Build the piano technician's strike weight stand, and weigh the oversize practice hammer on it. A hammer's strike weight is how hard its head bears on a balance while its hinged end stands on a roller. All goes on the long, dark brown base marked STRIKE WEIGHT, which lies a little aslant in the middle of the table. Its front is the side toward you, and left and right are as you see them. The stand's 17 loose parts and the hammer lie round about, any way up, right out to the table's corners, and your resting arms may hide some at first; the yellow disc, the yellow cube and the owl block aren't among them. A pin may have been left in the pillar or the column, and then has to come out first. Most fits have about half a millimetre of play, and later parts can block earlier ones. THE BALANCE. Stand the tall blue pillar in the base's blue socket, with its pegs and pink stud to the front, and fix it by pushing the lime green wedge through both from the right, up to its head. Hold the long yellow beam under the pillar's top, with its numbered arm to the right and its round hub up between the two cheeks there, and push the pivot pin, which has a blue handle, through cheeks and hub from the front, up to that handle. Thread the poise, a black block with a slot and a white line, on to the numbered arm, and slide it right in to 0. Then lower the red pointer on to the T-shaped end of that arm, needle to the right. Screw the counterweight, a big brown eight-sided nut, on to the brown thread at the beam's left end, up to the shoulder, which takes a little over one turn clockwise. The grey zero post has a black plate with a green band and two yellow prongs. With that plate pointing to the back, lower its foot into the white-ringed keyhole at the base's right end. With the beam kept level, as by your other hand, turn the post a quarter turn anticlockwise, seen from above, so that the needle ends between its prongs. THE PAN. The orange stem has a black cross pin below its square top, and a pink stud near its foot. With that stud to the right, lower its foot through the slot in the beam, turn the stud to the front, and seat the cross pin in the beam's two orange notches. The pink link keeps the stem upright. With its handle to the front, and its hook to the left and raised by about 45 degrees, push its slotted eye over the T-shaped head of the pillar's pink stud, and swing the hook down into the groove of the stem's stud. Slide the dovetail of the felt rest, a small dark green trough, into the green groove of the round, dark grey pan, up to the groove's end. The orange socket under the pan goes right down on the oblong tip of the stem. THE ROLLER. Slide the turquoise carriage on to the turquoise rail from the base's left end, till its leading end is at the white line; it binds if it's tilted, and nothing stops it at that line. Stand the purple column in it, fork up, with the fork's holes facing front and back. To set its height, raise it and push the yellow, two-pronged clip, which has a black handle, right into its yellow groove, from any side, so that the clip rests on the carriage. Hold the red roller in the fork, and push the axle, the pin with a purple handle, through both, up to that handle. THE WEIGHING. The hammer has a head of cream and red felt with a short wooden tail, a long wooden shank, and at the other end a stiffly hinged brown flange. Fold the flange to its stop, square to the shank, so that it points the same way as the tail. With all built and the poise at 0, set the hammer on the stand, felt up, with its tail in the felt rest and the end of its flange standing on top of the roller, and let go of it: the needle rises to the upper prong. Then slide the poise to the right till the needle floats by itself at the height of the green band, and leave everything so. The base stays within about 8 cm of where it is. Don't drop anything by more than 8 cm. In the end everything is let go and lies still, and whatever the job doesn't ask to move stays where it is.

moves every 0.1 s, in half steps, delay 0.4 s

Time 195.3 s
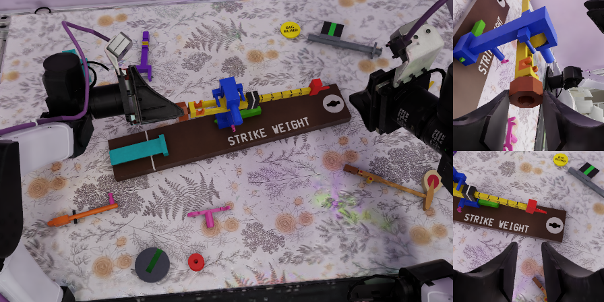C565 R554645346455536581588502548028 L479670349595511528523413457034

L504502496549500514490
L504502496549500516490
L504502496549500516490
L504504496549498516490
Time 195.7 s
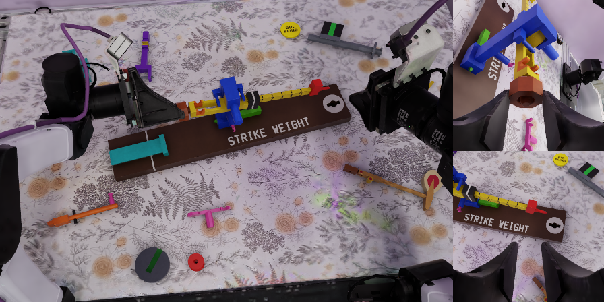C565 R554645346455536581588502548028 L480670349595510528526425440034

L504504496549498514490
L504504496547498514490
L504504496547500514490
L504504496547500516490
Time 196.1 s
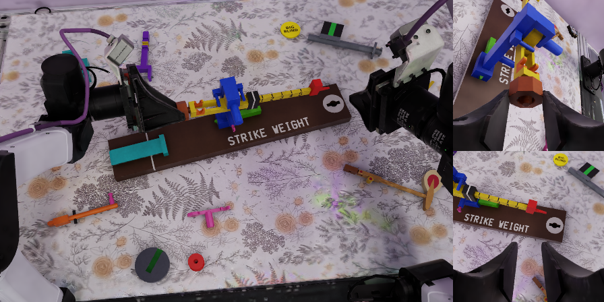C565 R554645346455536581588502548028 L480670350595509528528441425034

L504504496549500516490
L504504496549500516490
L504504496547500516490
L504504496547500516490
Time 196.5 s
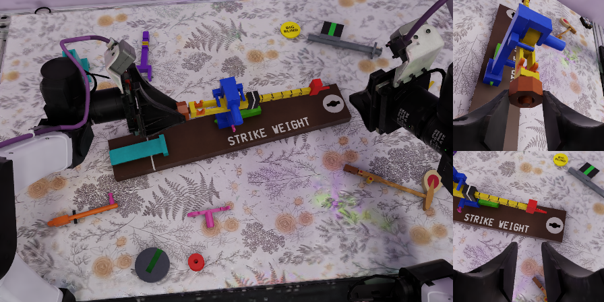C565 R554645346455536581588502548028 L480670350595508529529458414034

L504506496547498516490
L504506496547498514490
L504506496547498514490
L504506498547500514490
